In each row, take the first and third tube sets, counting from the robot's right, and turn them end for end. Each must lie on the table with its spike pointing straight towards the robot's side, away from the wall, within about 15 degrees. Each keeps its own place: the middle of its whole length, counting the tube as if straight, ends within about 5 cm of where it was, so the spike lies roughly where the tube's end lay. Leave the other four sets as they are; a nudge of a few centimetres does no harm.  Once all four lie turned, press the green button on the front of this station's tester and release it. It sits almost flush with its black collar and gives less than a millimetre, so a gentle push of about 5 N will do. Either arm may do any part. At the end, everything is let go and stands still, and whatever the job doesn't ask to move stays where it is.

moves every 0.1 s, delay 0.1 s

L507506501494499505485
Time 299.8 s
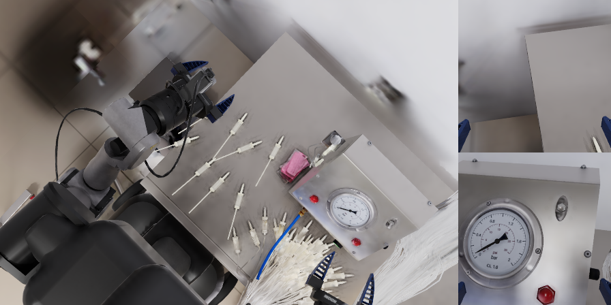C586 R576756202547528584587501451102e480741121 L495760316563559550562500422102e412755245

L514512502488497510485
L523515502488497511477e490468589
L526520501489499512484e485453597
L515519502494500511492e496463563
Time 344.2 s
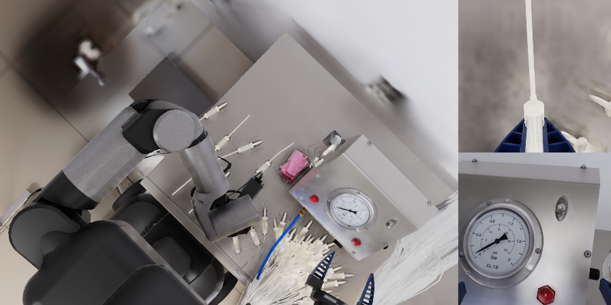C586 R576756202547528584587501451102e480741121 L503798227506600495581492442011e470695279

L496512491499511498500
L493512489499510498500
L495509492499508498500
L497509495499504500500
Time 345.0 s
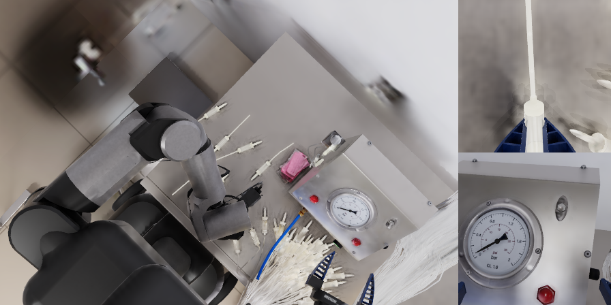C586 R576756202547528584587501451102e480741121 L501805224508599493571490430011e473696276

L500506498
L500504498500501500517
L500503498500501500517
L500501498500500499510
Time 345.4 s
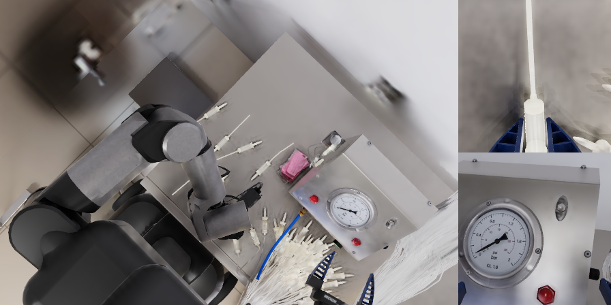C586 R576756202547528584587501451102e480741121 L501807224507599493571490430021e473697275

hold
hold
hold
hold
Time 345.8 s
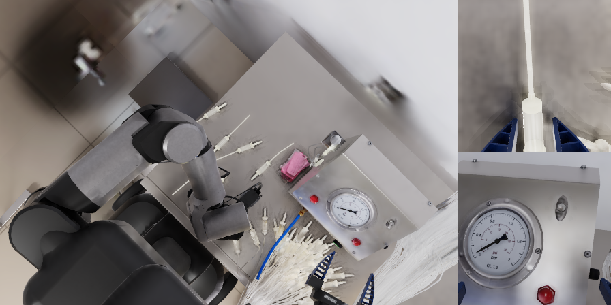C586 R576756202547528584587501451102e480741121 L501807223508599493571489430027e473697276

L499488501
L498475502
L501482502498480501500
L502494500497460503500
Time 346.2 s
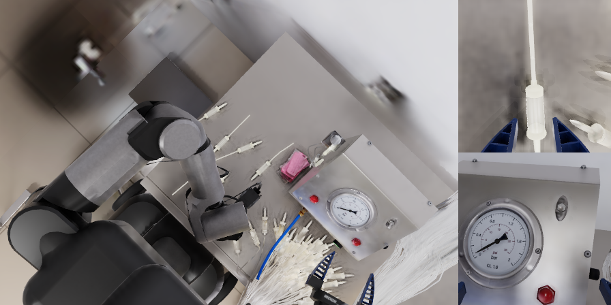C586 R576756202547528584587501451102e480741121 L501802224508599493575489435027e472695277

L499500499496452504500
L500500499495448503500e484528511
L500500500495447504500e482530511
L499500497495447504500
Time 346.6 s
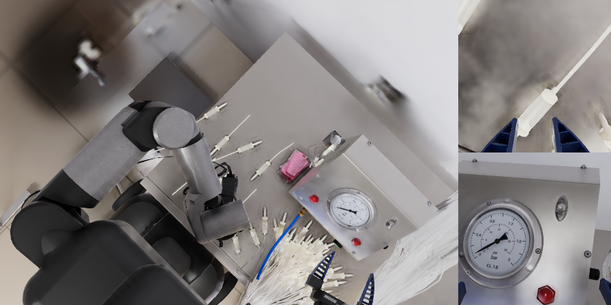C586 R576756202547528584587501451102e480741121 L501801224508599493600492504027e468701280

L500500498496448503500
L499500498495448503500
L500500499495447504500
L500500499495447504500
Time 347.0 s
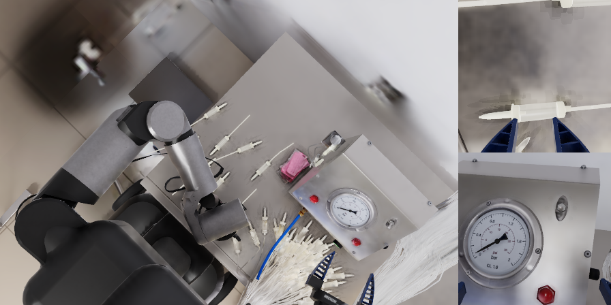C586 R576756202547528584587501451102e480741121 L501801224508599493566500575027e463709282

L500500499496451503500
L499500499496454503500
L496492506498467503500
L492485513500479503500e497485511
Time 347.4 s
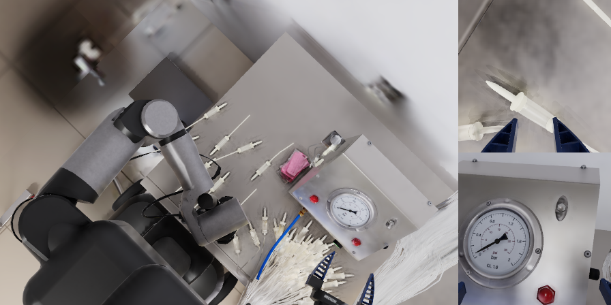C586 R576756202547528584587501451102e480741121 L500800225508600494500506600027e459715283

L489486524500484503500e493476518
L487490531501487502500
L487493529501487501500
L486495527501487501500
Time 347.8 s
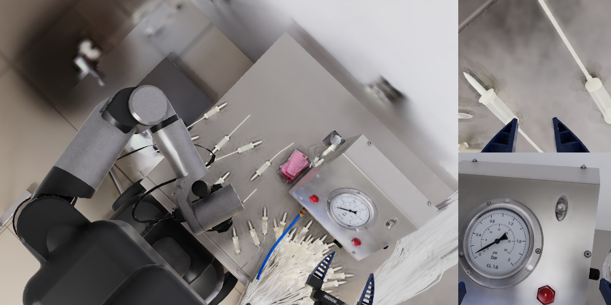C586 R576756202547528584587501451102e480741121 L495796234505600496476506597027e454709289

L484497531501486502500e482481517
L485498529501488502500e484479515
L487498528502489502500
L487499524501489501500
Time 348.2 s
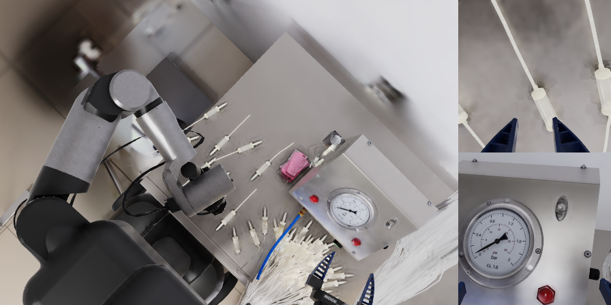C586 R576756202547528584587501451102e480741121 L489794246503600498458503591027e447704295

L489499521500491501500
L491499516500493501500
L494499511501495500500e494490504
L495499508501494500500e497489503
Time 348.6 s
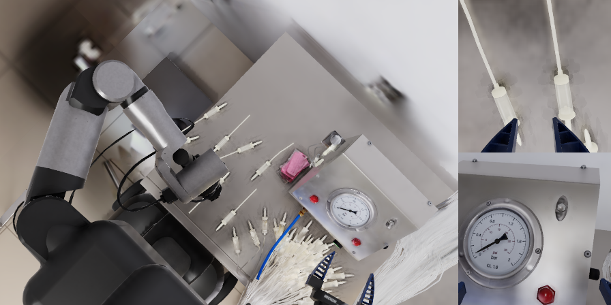C586 R576756202547528584587501451102e480741121 L485794254502600499448502585027e441701298

L496498509501494501500
L496498508500494501500
L497499507500494500500
L498499506501495500500
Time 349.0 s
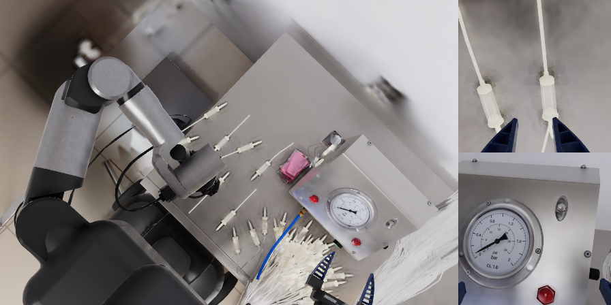C586 R576756202547528584587501451102e480741121 L483794257501600500441501581027e439698299

L498499505501496500500
L497499506500496500500
L498499505500496500500e499492501
L499499502e502493500
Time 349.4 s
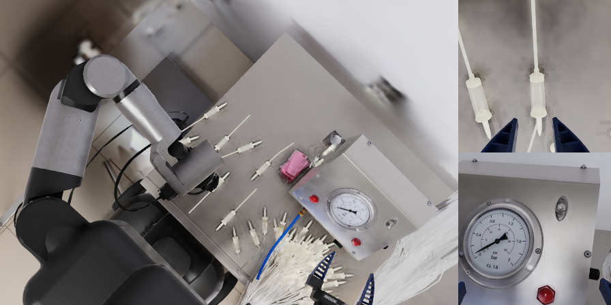C586 R576756202547528584587501451102e480741121 L482793259500600500435500576027e438697300

hold
hold
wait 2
L500510500
L500519500
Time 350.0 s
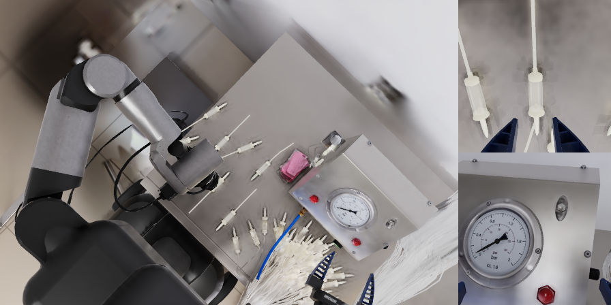C586 R576756202547528584587501451102e480741121 L482794260501600501435500576027e438697300

L499525499500501501500
L499527499
L499522499
L499517499
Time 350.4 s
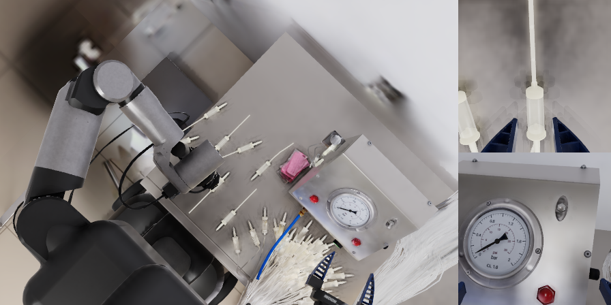C586 R576756202547528584587501451102e480741121 L482804260500600501435500576027e439702298

L500511499
L499508499
L500504499500500500482
L500502499500500500482
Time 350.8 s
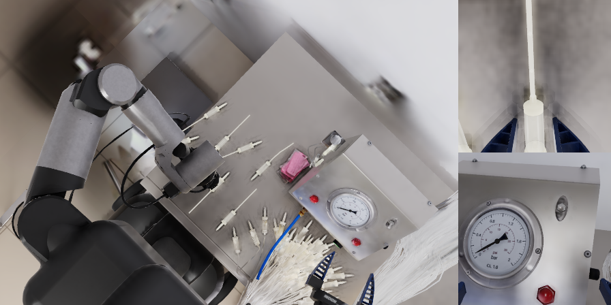C586 R576756202547528584587501451102e480741121 L482807260500600501435500576018e440705298

L500501499500500500491
hold
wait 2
L500494500
L500487500
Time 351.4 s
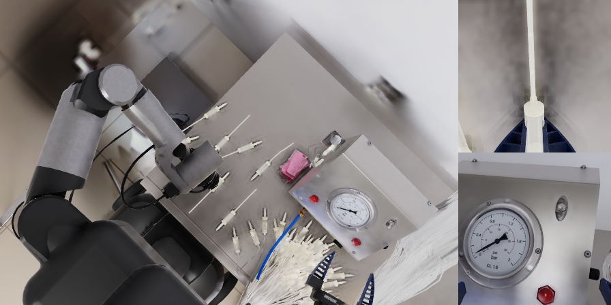C586 R576756202547528584587501451102e480741121 L482807260500600501435500576011e440704298

L501477501
L501471501
L502481502
L502493502
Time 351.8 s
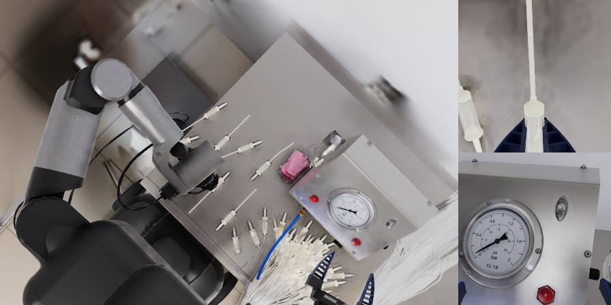C586 R576756202547528584587501451102e480741121 L482799259500600500435500576011e439700299

hold
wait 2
L494497488502508498500
L487496474504516497500
L489498478502512499500
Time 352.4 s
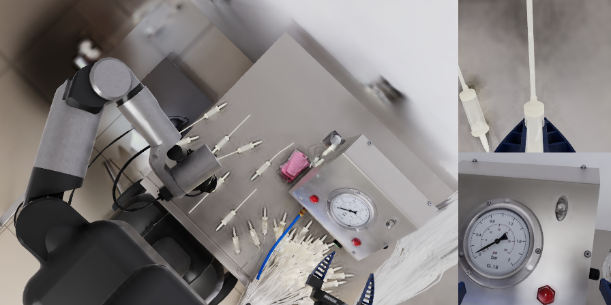C586 R576756202547528584587501451102e480741121 L481797257502600503441499581011e439699299

L496499492500520500500
L501500501501533501500
L500500501502544501500
L501500501502551501500
